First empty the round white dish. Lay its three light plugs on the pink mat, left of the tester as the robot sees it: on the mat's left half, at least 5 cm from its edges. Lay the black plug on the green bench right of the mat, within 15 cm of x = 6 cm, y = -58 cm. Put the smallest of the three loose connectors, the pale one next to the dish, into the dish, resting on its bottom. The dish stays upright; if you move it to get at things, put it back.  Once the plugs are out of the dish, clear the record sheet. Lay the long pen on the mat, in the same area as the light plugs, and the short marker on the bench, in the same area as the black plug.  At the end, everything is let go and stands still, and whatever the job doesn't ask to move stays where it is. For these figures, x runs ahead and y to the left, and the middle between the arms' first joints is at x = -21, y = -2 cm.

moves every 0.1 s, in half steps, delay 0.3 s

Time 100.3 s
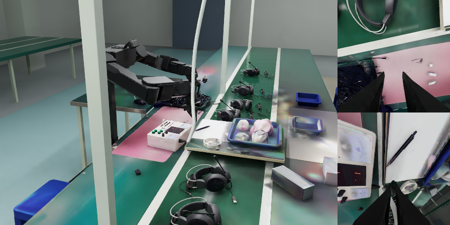C520 R534671677522596482594475478010e475604628 L547667786523596487450500414040e493618857

R431508461503514508500e458478460
R429510464505514507500e457472465
R429508458501512508500
R434508458503514508500
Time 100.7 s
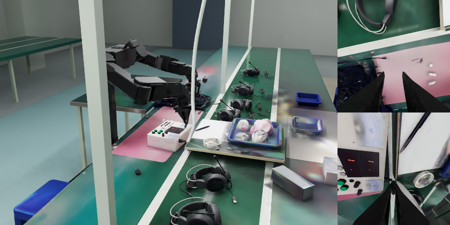C520 R522671669515597483592480467010e466600619 L547667786523596487450500414040e493618857

R432514459503516509500
R428516460503516509500e454478472
R428520460502516510500e457474475
R430514453498514511500
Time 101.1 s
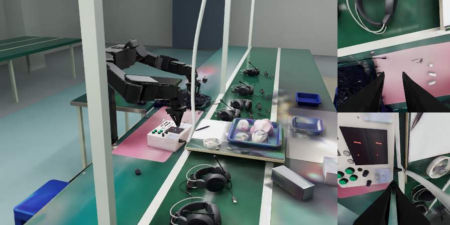C520 R511671660510598483588483456010e457596612 L547667786523596487450500414040e493618857

R436510458501516508500
R433514456501516508500
R431518457503516509500
R431522457502518510500e451484482
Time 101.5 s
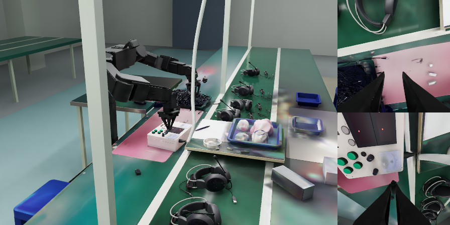C520 R499673651503599484583488445010e447594607 L547667786523596487450500414040e493618857

R430524455502518510500e452484486
R432520454500516511500
R440514452501518508500
R437520455500518511500
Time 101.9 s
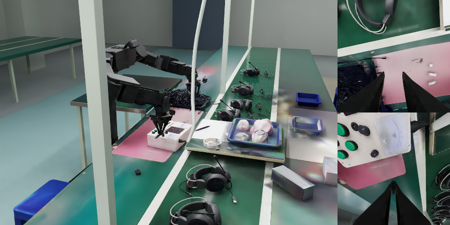C520 R486676641496599485575493435010e435592603 L547667786523596487450500414040e493618857

R436522453500518511500
R435524456500518511500
R433524452500518511500
R432528453500518511500
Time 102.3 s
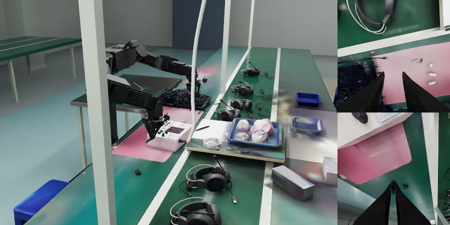C520 R477677632491599485567495426010e425590600 L547667786523596487450500414040e493618857

R430530449500520513500
R430530449500520513500
R432528448498522511500
R430528449496522512500
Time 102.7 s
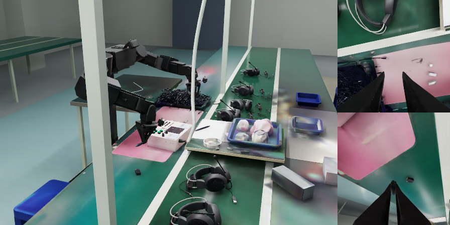C520 R467679623485598487558498418010e415589599 L547667786523596487450500414040e493618857

R429528451498520513500
R431536451498520513500
R435544449498520511500
R434546454497518514500
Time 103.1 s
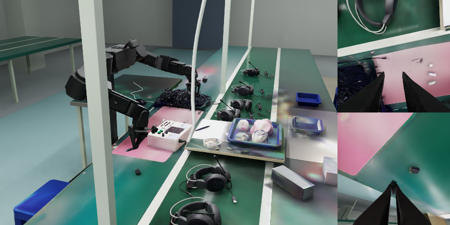C520 R456682613479597488547499412010e406589599 L547667786523596487450500414040e493618857

R447552466498512511500
R463554480498506507500
R470552488499504509500
R478544493499502509500
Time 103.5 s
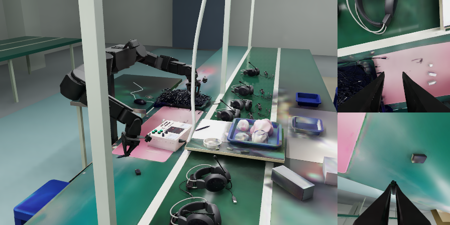C520 R448688605475596490536500407010e403590599 L547667786523596487450500414040e493618857

R486538497498500507500e516526498
R492534503499496504500e515526499
R496530501
R504520499499498503500
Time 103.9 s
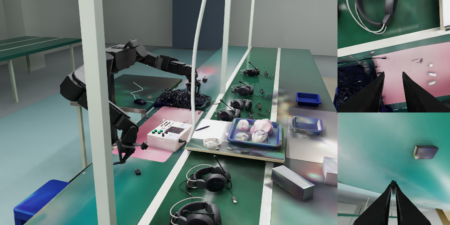C520 R443695603471595490532500405010e403592599 L547667786523596487450500414040e493618857

R506520504
R505524509
R503528508
R500524506
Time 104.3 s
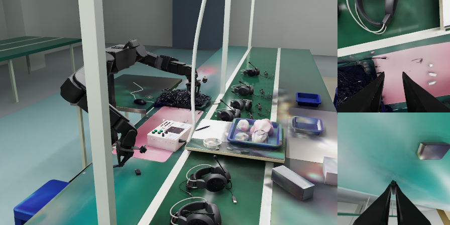C520 R442698602471595490532500405010e404594599 L547667786523596487450500414040e493618857

R500518506
R498514507
R498514507
R498514507
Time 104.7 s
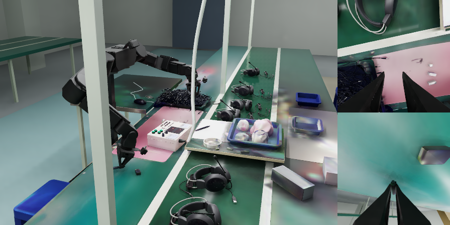C520 R443700602471595490532500405010e406595599 L547667786523596487450500414040e493618857

R498514507499496504517
R500510506499496503517
R499506503501498502511
R494504502
R496502501
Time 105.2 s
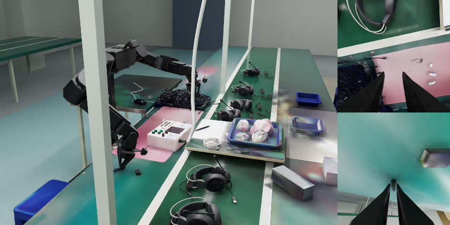C520 R443701602471595490533500406024e407595599 L547667786523596487450500414040e493618857

hold
hold
hold
hold
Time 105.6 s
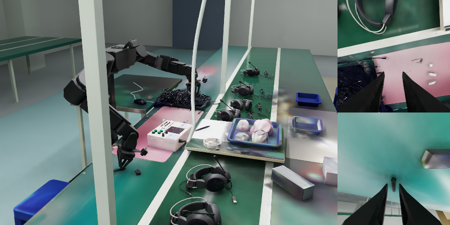C520 R443701602470595490533500406025e407595599 L547667786523596487450500414040e493618856

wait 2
R503470501 L502502482503510501500
R504440501 L502504465505520502500
R513426502500502494500 L507504455504522501500
R537428495499504485500 L504508447503524501500e540498470
R554438502501504485500 L504508447503524501500e542490470
R566444506501504485500 L507504455505524502500
R575458507502504482500 L506506451503524503500
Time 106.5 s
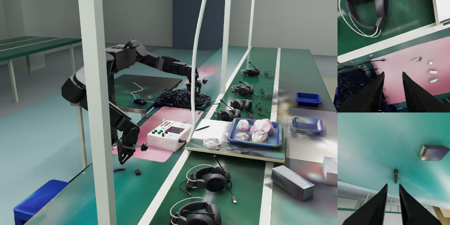C520 R444693604468594490534501406025e404593599 L547668780520597488437503422040e497619853

R583470512502502482500 L506508447503524501495
R592474513500500483500 L507506449503524501500e542488463
R595472508501502480500 L506506447503526501500e544480463
R591472503502504482500 L506502453504526501500
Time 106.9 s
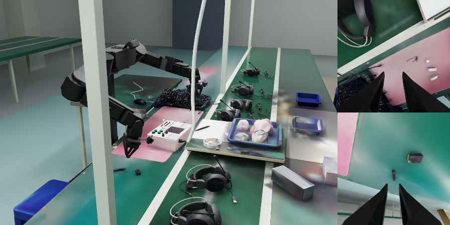C520 R454686606475596493531501405025e405591599 L547668772517598488425505434038e504617848

R586474503500504483500 L505506449503524503500
R591474505500504483500 L506508447503524503500
R590472508502504482500 L508504446503524501500e541480455
R591470503500504483500 L509504448504524501500e541470455
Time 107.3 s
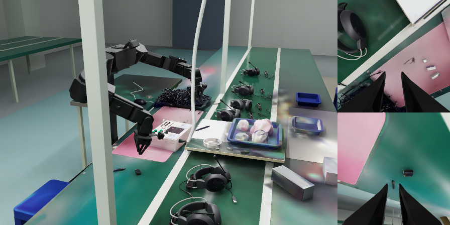C520 R469684609483598495531500405025e413592599 L547669763513598487414505450035e510615842

R589468504500504483500 L508502452504526501500
R591470505502504482500 L507506449503526501500
R589470506502504482500 L502506448503526501500
R589468504502506482500 L506502447501526502500e537474448
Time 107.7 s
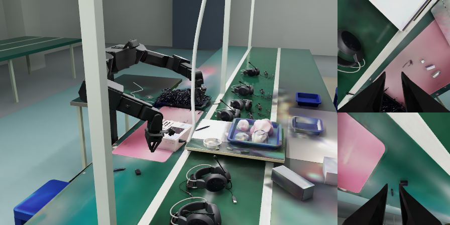C520 R483682612490599496529499404025e422593600 L549670755511599488406506466035e517613834

R589468506502506482500 L506502447501524502500e536466446
R589468504502504482500 L511502455504524501500
R589468506502504482500 L507504450503526501495
R589466504502506482500e536510512 L506506447503524501495
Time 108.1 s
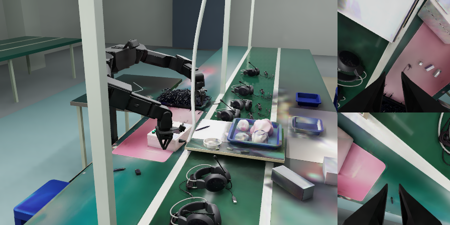C520 R498680614499600499527499404025e431595601 L549671746506599488401504484035e522611826

R587466505502506482500e536512512 L508502446501524502500e529472440
R586472507503506484496 L506500447501526502500e529466438
R575488507502504489500 L511498454504524499500
R579486507503504486500 L507502450502524499500
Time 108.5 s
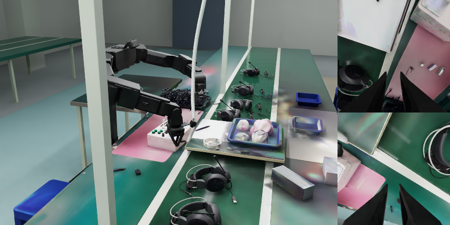C520 R514675617510600501525498403025e439596604 L549672737502599487400502503030e527608817

R579484507505506485500 L504506447501526502500
R579484505505506485500 L511502447500524500500
R577486506503506486500 L513500448500522500500e516476434
R577490508504506488500 L509500450500524500500e516474432
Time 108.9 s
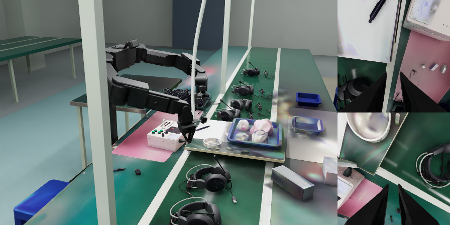C520 R529674619517599502523498403022e448598608 L549672729499599488402501522030e531605807

R580494509506504487500e547524530 L510498452502524499500
R579496505506506487500e546528532 L509502450500524500500
R571514502504508488500 L509504448500524500500
R567526497502506489500 L510500445500524500500
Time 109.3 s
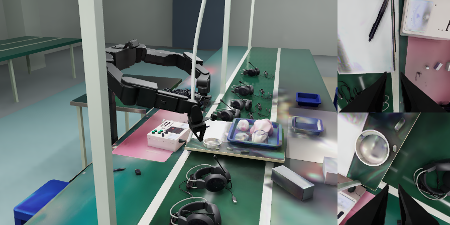C520 R544673623525597505522499403022e458600613 L550672720495599488408500539030e533602795

R557528498502506493500 L511498447499522498500
R531516491501506497500 L510498441500526500500
R512500487 L509498433498534501500
R508510480499506498500 L512496421496534501500
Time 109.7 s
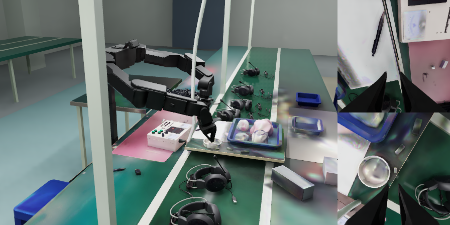C520 R557678626531595507521501402022e467605620 L550674711492599489417500556030e534602782

R513524489 L507492419493530505500
R511524496 L505494443495514504500
R506512500 L492506456494506507500
R503496490 L494526472497510503500e488492455
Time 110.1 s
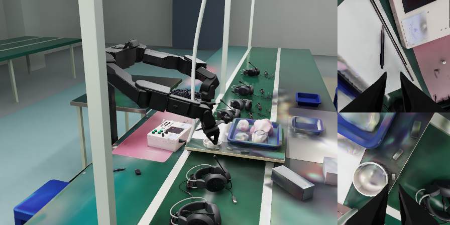C520 R559681624532594507519501402022e471606624 L553674701491599493436500577030e533602767

R500494489 L483528466495510508500e486484450
R500494489 L492524479507514495500
R501494491 L494504479499506498500
R501494491 L500508487
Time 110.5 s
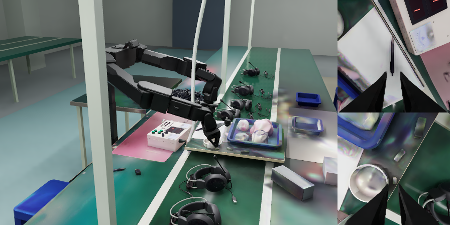C520 R560683625532595507519501402022e472608626 L552679695485598490440500580030e530603758

R502496493 L498514494e494486479
R501496496 L496516495e494486477
R501496497 L503512501507504495500
L498506490
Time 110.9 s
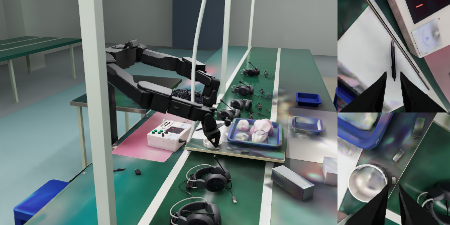C520 R560683625532594507518501402022e472608626 L551680692484598487441501581030e529601754

L496502489
L494500489
L495500491
L495500491
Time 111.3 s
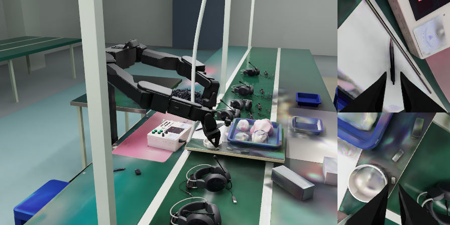C520 R560683625532594507518501402022e472608626 L551682693485598490442500582030e529601752

L495500491
L495500493
L499498496
hold
hold
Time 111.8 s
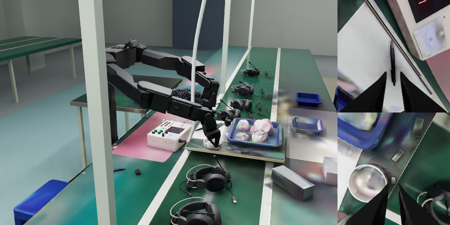C520 R560683625532594507518501402022e472608626 L551682692485598490443500582030e528601751

R501506496499490498500 L496504495500492500500
R502510493500480500500 L490508491500484500500
R501518485499490503500 L491514493497490503500
R509520495 L490528502498496505500
R507520508 L496524506
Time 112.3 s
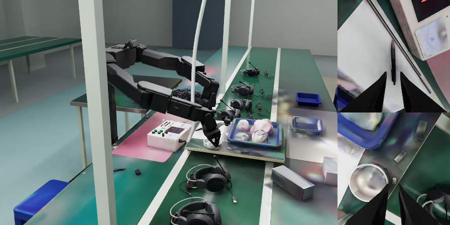C520 R559683624532594511527502404022e473608626 L551681691489599491439501579030e528601751

R506520511 L492520503e497498492
R505522507 L492522503e496496489
R502524506 L500520511506502498500
R498522507 L503504501
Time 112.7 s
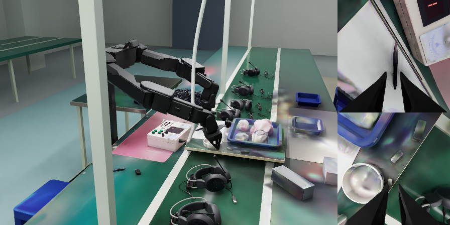C520 R561684623533594510526501404022e476609629 L550685689486598486437502577030e528603751

R495520508
R495516508
R495516508
R495516508
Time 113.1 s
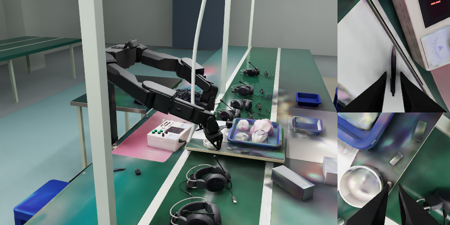C520 R562685623533594510526501404022e477609631 L549687690486598489437500578030e528603750

R495516508
R495514508
R495514508
R496506508
R496500508 L500500500
R496494508 L500498500
R496488506
R493486505 L500498500500500500495
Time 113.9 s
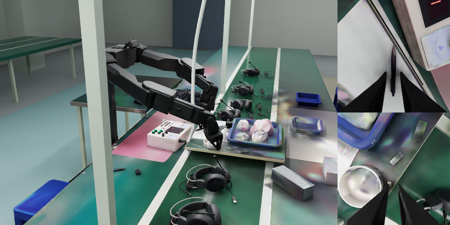C520 R562686623533594509526500403022e477609631 L549687690486598489437500578030e528603750

R489484498 L500498500500500500495
R484486487 L498498501500500500490
R488488485 L500498500500500500490e498488494
R494488489 L498498501499500503490e498488494
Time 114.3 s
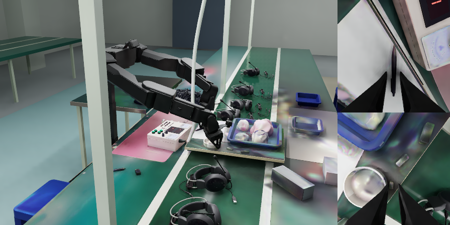C520 R562685626532594510528500404022e477609630 L549687690487598489437500578025e528603750

R497490492 L504500505502502499492
R497490491 L499500496500500500493
R497490486 L496500495498500501495
R498490488 L495500498499500503495
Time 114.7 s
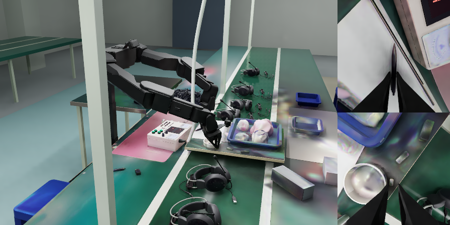C520 R561685626532594510529500404022e475609628 L550687691487599489437500578010e527602749

R496494489 L498500501500500500495
R497494492 L502500499500500500505
R501494497
R503496501
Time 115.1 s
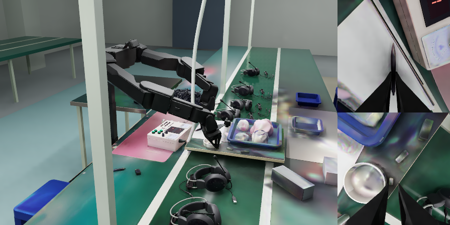C520 R560685625532594510527501404022e474608628 L549687690486598489437500578009e527602749

R504496499
R503496501
R503496501
hold
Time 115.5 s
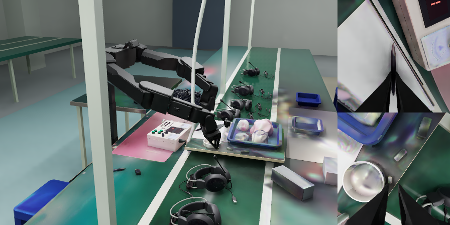C520 R560684624532594510527501404022e474608627 L549687690486598489438500578009e527602749

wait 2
R502504506
R503506509
R505510513
R502510512
R502510510
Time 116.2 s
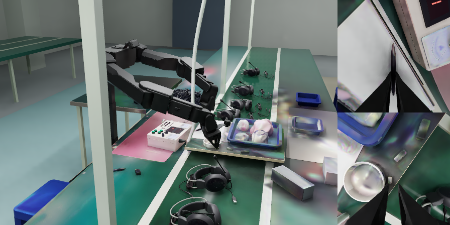C520 R560684624532594510527501404022e474608627 L549687690486598489437500578009e527602749

R502510510
R500510511
R500508513
R500510511
R502508510
R502504510
R503504509
R499504504
hold
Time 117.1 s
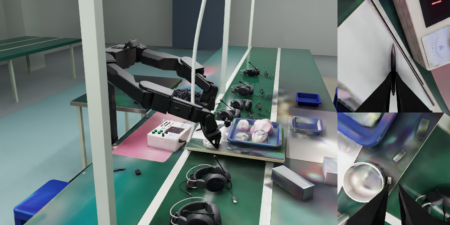C520 R560684625532594509527501404022e474608628 L549687690486598489437500578009e527602749

hold
R497504499
hold
hold
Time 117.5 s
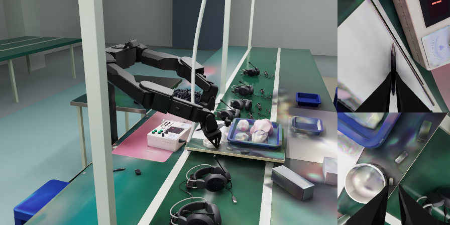C520 R560684625532594510527501404022e474608628 L549687690486598489437500578009e527602749

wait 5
R503504501
R506508504
R508512505
R508514505
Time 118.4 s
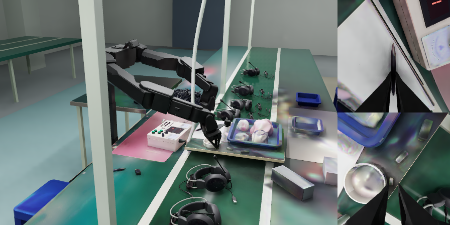C520 R560684625532594510527501404022e475609628 L549687690486598489437500578009e527602749

R504514501
R504514499
R501508497
hold
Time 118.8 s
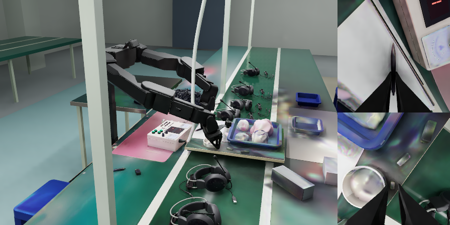C520 R562687627532594510527501404022e476610630 L549687690486598489437500578009e527602749

hold
hold
R502502499
hold
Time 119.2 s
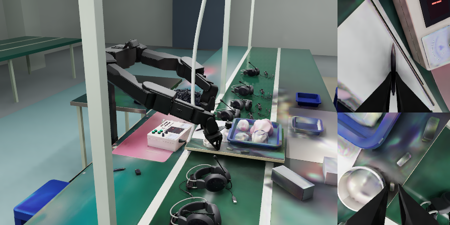C520 R562688626532594510527501404022e477610632 L549687690486598489437500578009e527602749

R500502500500500500495
R501502502500500500495
R500500500500500500490
R499500503500500500491
R501500502500500500493
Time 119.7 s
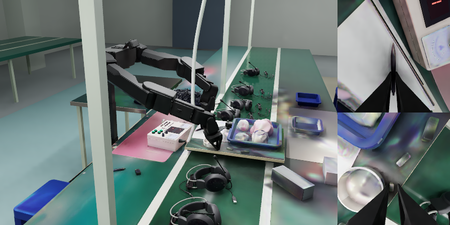C520 R562688626532594510527501404017e477610632 L549687690486598489437500578009e527602749

R498500501500500500495
R497500499500500500495
R498500501500500500495
R499500496500500500505
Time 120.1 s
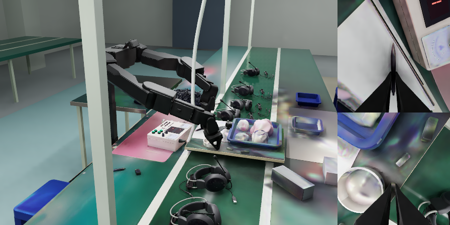C520 R562688626532594509526501404008e477610632 L549687690486598489437500578009e527602749

hold
R498502494
R499502496
hold
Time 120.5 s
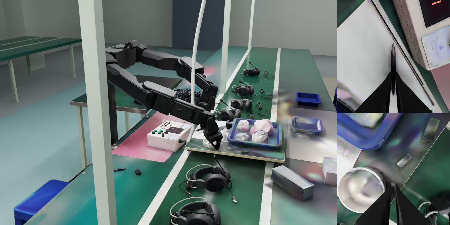C520 R562688627532594510527501404009e477610632 L549687690486598489437500578009e528601749

R499480498 L496462508500496500500
R499460498 L493422515500492500500
R502454499 L492432541499482498500
R508454493 L497468573501470496500
R512454491502502493500 L479506595504470501500
R511456496502502495500 L460514589506472504500
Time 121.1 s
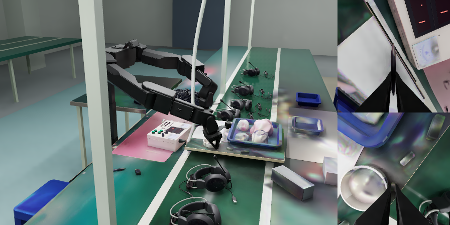C520 R560687628530595509528501404009e476610630 L547676690488599488431501572009e530598757

R506458500 L456514584505474502500
R509456501502502493500 L454512583503474503500
R506458504502502493500 L453514587504470505500
R505464509 L453520587504470505500
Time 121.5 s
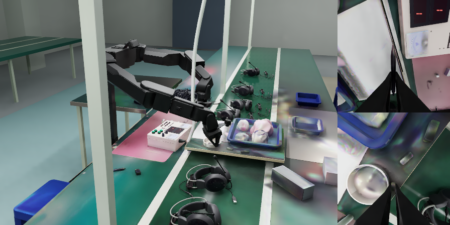C520 R561684628529595509528500404009e475608628 L545675704494599487415502553009e534596777

R505468513504500494500 L448520585502472506500
R505472515505500496500 L448518585502470506500
R502474512 L451516586502468506500e479530599
R501476508 L451514582500468506500e476532596
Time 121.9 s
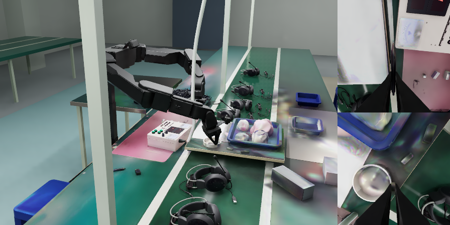C520 R560682631531595508528500404009e473607627 L540676718499599487405503531009e533597795

R500478511 L452512579498468505500
R500482511 L456506578499470503500
R500486513 L456506578499470503500
R500488513 L455508580499468504500
